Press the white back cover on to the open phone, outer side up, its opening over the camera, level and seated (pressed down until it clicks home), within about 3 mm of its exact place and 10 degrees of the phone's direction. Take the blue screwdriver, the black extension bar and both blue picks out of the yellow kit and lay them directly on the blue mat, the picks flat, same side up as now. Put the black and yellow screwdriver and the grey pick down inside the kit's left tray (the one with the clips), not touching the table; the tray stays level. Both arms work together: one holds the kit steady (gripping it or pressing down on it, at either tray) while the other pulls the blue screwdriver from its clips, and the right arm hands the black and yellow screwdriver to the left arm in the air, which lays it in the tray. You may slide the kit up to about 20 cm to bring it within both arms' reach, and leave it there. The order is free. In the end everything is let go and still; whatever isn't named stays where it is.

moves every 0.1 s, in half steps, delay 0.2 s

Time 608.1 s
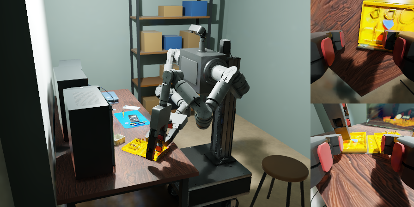C520 R503705637452523415414505551106e530678794 L501705597484598493545514588106e563634573

R502504501
R502504501
R500504500
R500504500
R502504501
R501504503
R502504501 L498502499
R500506500 L497500501
R500504500 L497500501502500505500
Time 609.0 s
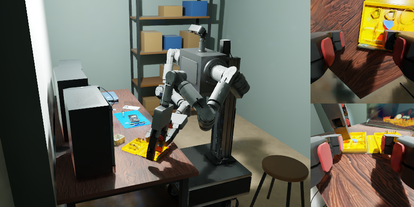C520 R503705637452523415414505551106e530678794 L501705597481598494543514589106e566635570

L498500499505500510500
R501506503 L500502500506500513500
R501504503 L497502501506500513500
L498502499506498513500
R500504500 L499500497507498509500e589282403
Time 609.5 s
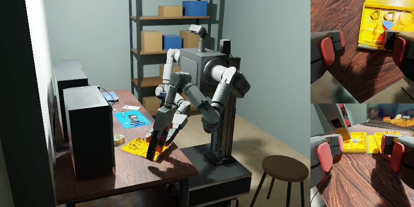C520 R503705637452523415414505551106e530678794 L501705597475597497543514589106e573634566

R503506499 L502496490504498506500e558362453
R502504501 L496494494
hold
R502506501
R500504500
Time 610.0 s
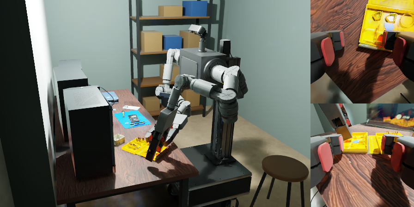C520 R503705637452522415414505551106e530678794 L500705597470595501541512590106e585608553

hold
R502506501
R502504501
R500500500 L499498502495500492500
R500498500 L499494504491502484500
R500494500 L500492500488504481500
R499490502 L499492504489506479500e414524553
R499488502 L499492504489506479500e418528559
R500486500 L500492506489504479500
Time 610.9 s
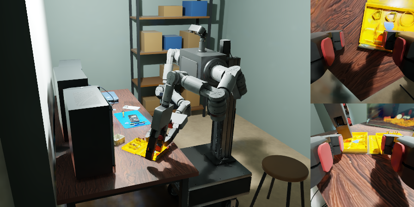C520 R503704637452523415414504550106e530678794 L499704597481598495544513589106e571608560

R500486500 L500492504489504479500
R500488500e515504506 L499490504489504479500e434512567
R500494487e515502499 L499496502493502489500e462530546
R502500477500498500500 L500500504
R503498474498496499500
